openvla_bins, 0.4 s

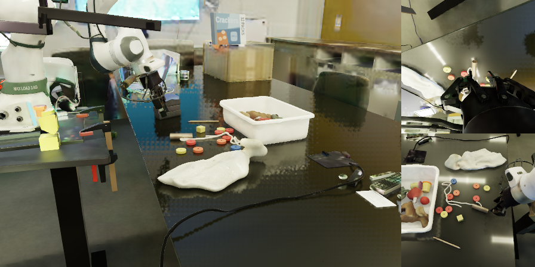R -141 -83 1288, 35 88 33, 1 -35 94, 49. Camera 463, 0 -94 -33

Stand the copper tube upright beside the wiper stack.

143 167 141 128 129 128 146
